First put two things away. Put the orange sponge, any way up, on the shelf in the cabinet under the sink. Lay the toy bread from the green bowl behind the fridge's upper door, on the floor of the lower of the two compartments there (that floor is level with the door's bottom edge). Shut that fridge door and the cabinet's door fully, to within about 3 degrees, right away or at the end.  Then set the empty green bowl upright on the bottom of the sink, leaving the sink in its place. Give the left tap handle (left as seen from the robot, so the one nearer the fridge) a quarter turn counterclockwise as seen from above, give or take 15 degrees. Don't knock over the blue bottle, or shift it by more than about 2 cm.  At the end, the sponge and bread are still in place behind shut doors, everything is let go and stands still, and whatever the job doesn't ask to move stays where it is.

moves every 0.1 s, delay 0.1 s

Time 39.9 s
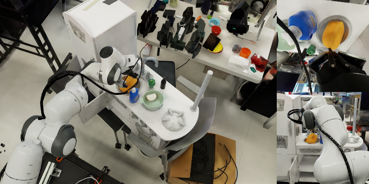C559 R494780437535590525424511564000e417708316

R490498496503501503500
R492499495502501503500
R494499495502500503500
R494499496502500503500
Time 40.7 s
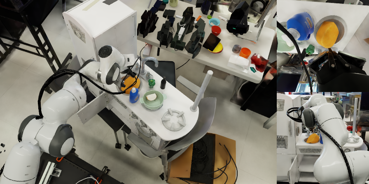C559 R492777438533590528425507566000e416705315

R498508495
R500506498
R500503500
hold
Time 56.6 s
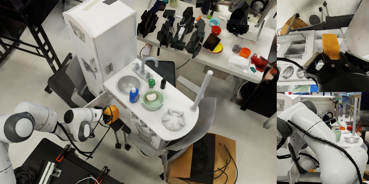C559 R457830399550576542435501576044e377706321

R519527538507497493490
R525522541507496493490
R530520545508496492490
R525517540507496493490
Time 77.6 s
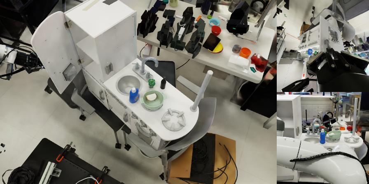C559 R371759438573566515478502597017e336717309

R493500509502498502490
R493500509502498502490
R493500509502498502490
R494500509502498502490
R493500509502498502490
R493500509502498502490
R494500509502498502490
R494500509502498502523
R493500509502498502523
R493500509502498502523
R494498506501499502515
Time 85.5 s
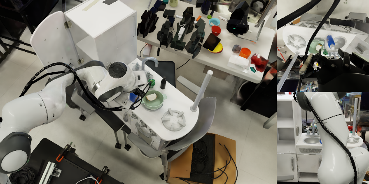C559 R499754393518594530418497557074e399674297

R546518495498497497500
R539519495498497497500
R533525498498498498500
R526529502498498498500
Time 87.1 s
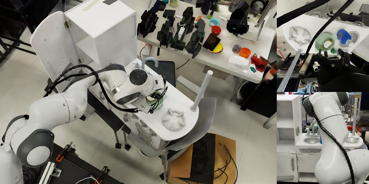C559 R517762395519593533417497555074e410685304

R509517497498499497500
R509517496498499498500
R508515497498499498500
R507510498
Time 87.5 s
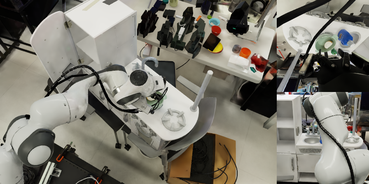C559 R518766395519593532416498554074e411686305

R504504500
hold
R499497501
R499497500
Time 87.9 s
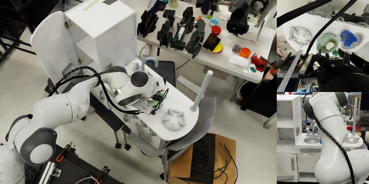C559 R520767395520593531416500554074e411687306

R499498499
R499499498
R499499498
R499500498
R498499498
R498500498
R498500499
R499502500500493500500
R499504501499485500500
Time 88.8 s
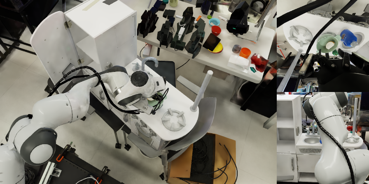C559 R520767395520593532415501553074e412687305

R499506503499479501500
R499507504499476502500
R499506506499474502500
R500506507499474502500
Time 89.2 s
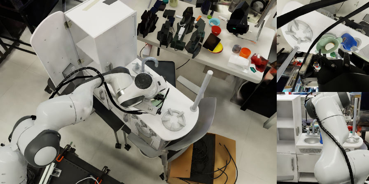C559 R520769395514593534406502533074e416688304

R500507508499473502500
R501509509499473501500
R502511510499474501500
R503512510498474501500
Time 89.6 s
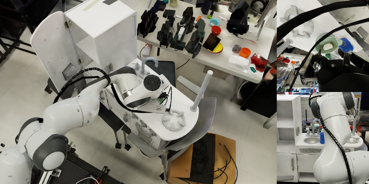C559 R520770396503593536400501507074e422691303

R503513510498474501500
R504514509498473500500
R504521510498477500500
R504527510497482500500
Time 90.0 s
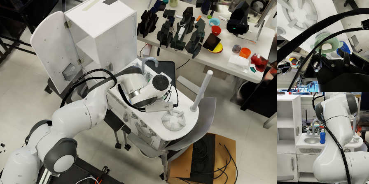C559 R520772397495593536401500484074e428696303

R503527509497488500500
R502526508497493499500
R501523507497496499500
R500519505497497500500
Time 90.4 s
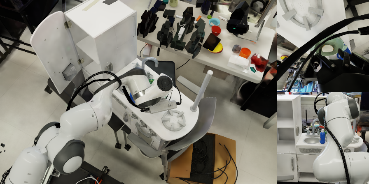C559 R520779400490593535404500473074e432703304

R501516504
R502513503
R502513502
R501513502
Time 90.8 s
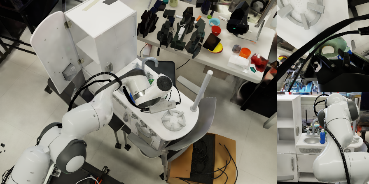C559 R520781401490593534404500472074e433705305

R501514503
R501514503
R501512502
R502509502
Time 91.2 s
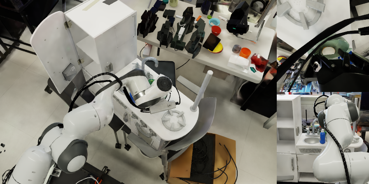C559 R519784402489593534404500471074e433707305

R502507501
R502506501
R502506500
R502506500
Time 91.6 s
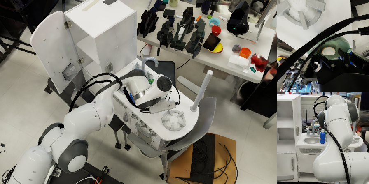C559 R519784402489593534404500471074e434707305

R502506500
R501505500
R500502500
hold
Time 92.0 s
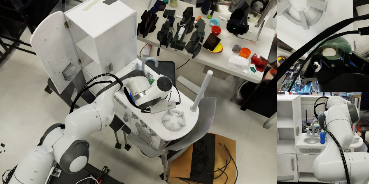C559 R520786402490594533405500470074e434709305

hold
R498500499
R498500499
R499500499
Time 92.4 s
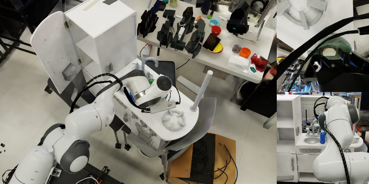C559 R520786402490594533404500471074e434709305

hold
hold
hold
hold
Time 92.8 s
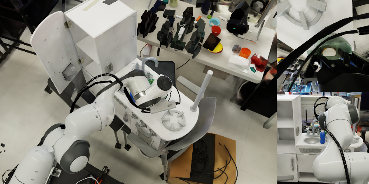C559 R520786402490594532404500471074e435709305

R499500500500500500460
R499500500500500500460
R499500500500500500460
R495504499500500501460
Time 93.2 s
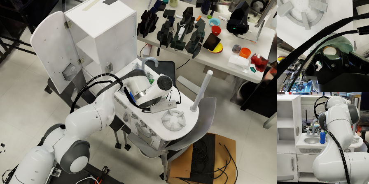C559 R521784402491594533404501471054e435709305

R494506500500500501460
R494506500500500501460
R494506500500500501460
R494506500500500501460
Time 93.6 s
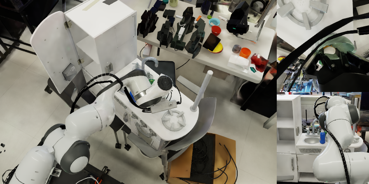C559 R521784402491594533404501471053e435709305

R494506500
R494506500
R494506500
R494506500
R494506500
R494506500
R494506500
R494506500
R494506500
R494506500
R494506500
R494506500
R494506500
R494506500
R494506500
R494506500
R494506500
R493496498
R493486496
R491467495
R490449493
R492431492
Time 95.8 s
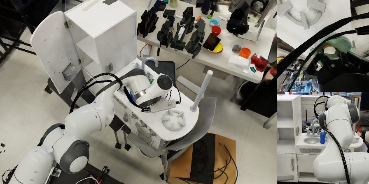C559 R519781402489594532404499470053e434707304

R494421489
R497439489
R500461490
R503481492
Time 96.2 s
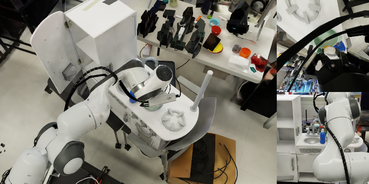C559 R516765402488594533405499470053e432701303

R505493493
R505495494
R505492495
R505491496
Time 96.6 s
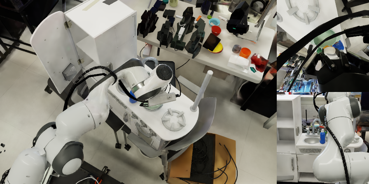C559 R516763401488594532404498470053e432699302

R504491497
R503494498
R501497499
hold
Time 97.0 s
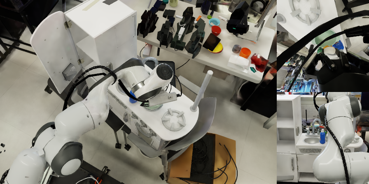C559 R517761399489594533404499471053e432698301

R500502501
R501502501
R502501501
R502500501
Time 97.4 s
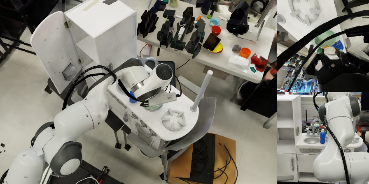C559 R517761399489594533404499471053e431698301

R502499501
hold
hold
R488498501500508500490
R475496501501516500490
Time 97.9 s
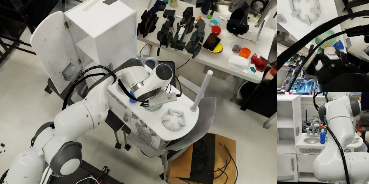C559 R517761400490594533404500472053e430697301

R461495500501523500490
R450493498501526501490
R446493494501527502490
R446494490501527503490
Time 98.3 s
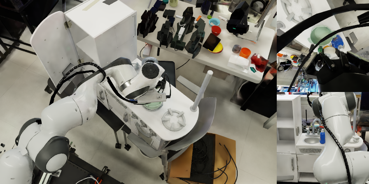C559 R508759403501593536400503496053e418686301

R446496489501528503490
R446498490502528503490
R459499491502520502490
R459500494502517502490
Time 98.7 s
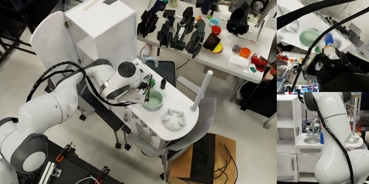C559 R493758403510593536402502522053e405676297

R460501496503517501490
R458500498503518501490
R454502502503515500490
R452503505504511500490
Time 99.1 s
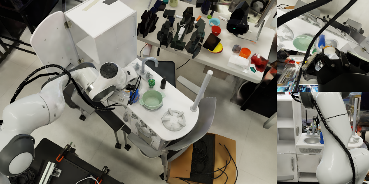C559 R481759403515592536407501537052e397671293

R453505507504509500490
R466503504503507500490
R468504505504505500490
R468504507504503499490
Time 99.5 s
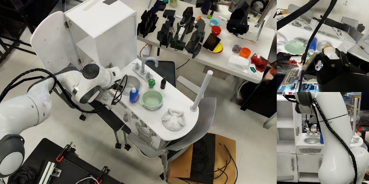C559 R467762406518591538409501542052e391668291

R464506510504502499490
R470504509504501499490
R468505510504501499490
R467506511504501499490
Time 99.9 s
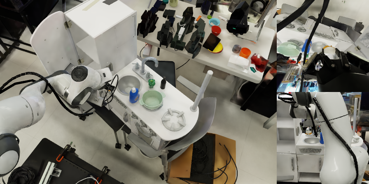C559 R457765409520589541409501542052e387667290

R462507513505501499490
R469504512504501499490
R469507515504501499490
R470510518505500499490
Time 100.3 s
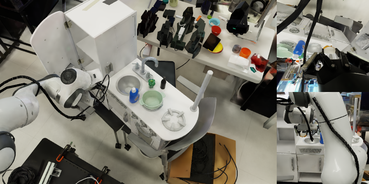C559 R446768412521587544409501542052e384668290

R469514521506500498490
R477513519505501499490
R480518523505501498490
R483522528506501498490
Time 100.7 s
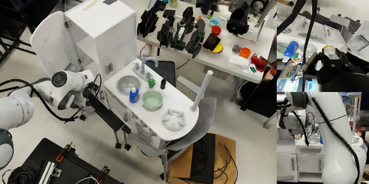C559 R436772416522585548408501540052e381669292

R482527533507501498490
R487524529505501499490
R492527533506501499490
R496528538507501499490
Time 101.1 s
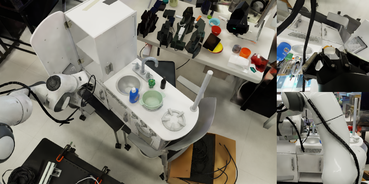C559 R428779421523582553407502538052e379673297

R497531544508501499490
R501527538506501499490
R502530541506500499490
R502531544507500498490
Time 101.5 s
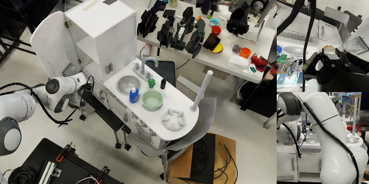C559 R425787428524578558407501537052e379680304

R501533548508499498490
R502529542506500499490
R507529545506500499490
R512527549506500500490
